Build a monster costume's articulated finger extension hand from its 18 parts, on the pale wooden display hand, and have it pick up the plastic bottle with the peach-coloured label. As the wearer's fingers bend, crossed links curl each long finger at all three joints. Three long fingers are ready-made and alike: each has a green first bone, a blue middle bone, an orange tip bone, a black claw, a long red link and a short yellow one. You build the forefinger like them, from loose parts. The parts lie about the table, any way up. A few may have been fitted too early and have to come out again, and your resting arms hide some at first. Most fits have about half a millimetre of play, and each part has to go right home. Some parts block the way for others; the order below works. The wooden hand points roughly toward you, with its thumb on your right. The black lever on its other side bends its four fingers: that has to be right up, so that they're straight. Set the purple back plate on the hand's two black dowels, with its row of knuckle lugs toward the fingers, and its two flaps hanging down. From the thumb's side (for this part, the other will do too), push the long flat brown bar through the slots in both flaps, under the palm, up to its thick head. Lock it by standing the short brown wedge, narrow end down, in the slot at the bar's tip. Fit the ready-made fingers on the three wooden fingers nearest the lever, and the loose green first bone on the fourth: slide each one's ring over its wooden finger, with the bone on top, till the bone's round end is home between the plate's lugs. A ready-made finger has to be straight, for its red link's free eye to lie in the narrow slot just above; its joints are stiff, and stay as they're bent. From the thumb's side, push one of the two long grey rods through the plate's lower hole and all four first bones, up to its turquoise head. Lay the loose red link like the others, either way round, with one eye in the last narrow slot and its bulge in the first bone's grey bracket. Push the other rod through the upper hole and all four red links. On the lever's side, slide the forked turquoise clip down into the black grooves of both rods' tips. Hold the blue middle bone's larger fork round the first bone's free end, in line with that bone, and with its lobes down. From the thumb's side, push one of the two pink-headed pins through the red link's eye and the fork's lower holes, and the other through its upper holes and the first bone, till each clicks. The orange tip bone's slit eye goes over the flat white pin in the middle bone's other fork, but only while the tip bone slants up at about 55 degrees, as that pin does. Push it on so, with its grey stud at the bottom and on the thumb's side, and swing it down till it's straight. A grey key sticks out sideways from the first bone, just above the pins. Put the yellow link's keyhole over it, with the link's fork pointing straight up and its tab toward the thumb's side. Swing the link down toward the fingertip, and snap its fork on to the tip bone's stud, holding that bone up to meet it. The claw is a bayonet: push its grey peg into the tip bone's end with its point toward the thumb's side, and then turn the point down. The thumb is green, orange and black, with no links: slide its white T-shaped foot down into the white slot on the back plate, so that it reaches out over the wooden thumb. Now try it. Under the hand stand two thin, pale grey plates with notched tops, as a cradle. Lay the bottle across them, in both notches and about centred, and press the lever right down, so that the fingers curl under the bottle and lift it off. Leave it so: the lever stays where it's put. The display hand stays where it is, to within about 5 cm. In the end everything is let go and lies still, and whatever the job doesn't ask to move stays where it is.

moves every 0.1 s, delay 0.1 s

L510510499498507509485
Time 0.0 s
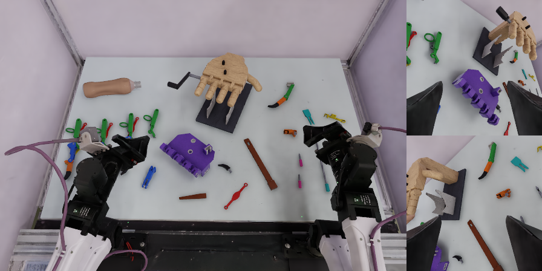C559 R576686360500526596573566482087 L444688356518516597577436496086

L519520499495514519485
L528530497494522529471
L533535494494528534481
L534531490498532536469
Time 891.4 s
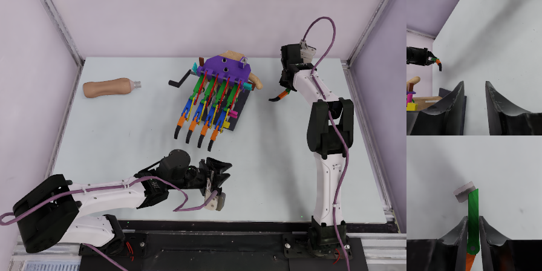C559 R579725439533573560585503448014 L513704338595527515488578438026

R502509501
R501509500
R501510499
R502510499
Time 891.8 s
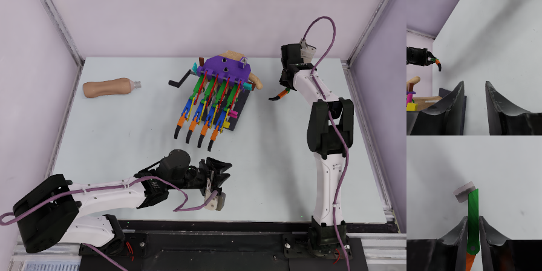C559 R579725440533572561586504449014 L513704338595527515488578438026

R502510498
R502510498
R501509498
R501505498
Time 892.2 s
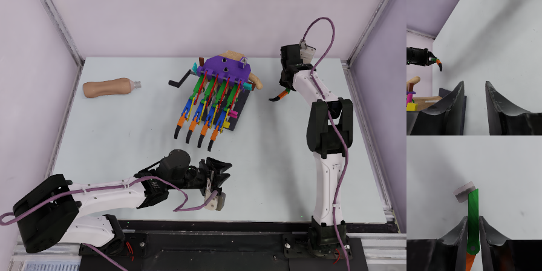C559 R579726440534572560586503448014 L513704338595527515488578438026

R500502499
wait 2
R494495487499499502490 L498499498501500499500
R488489476497498503490 L496499497501501498500
R483485463496497504490 L496499497
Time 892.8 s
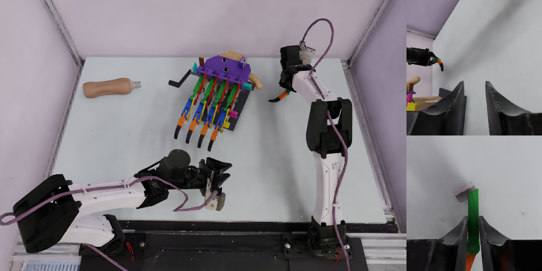C559 R579729439535573558585501448014 L513704338595527515488577438026

R478472457498496505490 L497499497
R473460456500496506490 L498496497501502497500
R475461468502496507490 L499495497502502497500
R477469466501497507490 L499495497502502497500
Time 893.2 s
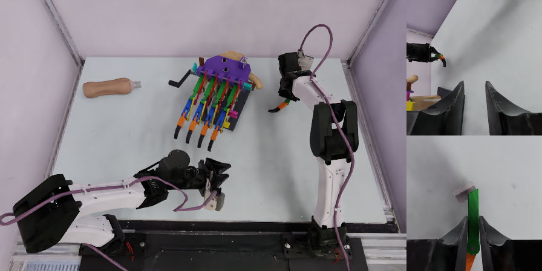C559 R576726427533577555587498450014 L512705338595528515487577437026

R479482459498497508490 L499495497502501497500
R479489448495497508490 L500495497502501498500
R479487457496497507490 L500494498502501498500
R479483458498497508490 L501495499
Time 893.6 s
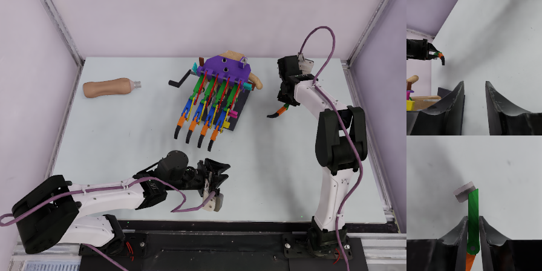C559 R572723417530579554588499452014 L512705337595526515488578438026

R480485456498497508490 L501498499
R481490447496497508490
R482490456497497507490
R480492456496497508490
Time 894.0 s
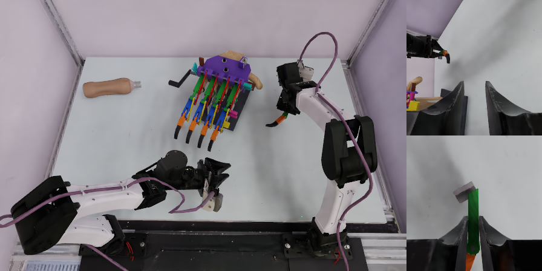C559 R569720406526581553589501455014 L512703337596525514489579439026

R479495454495496508490
R479500445493496508490
R481500452493497507490
R478500453492497508490
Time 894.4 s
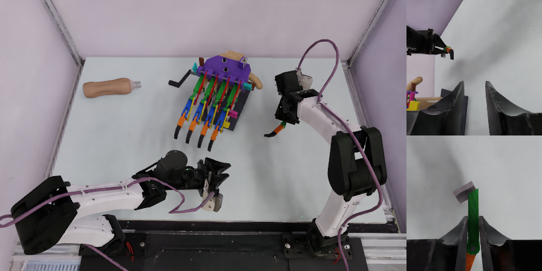C559 R565719395522583551591502458014 L512703337596525514489579439026

R476501453491496509490
R474505446489496509490
R477504451490496508490
R473502453488497508490
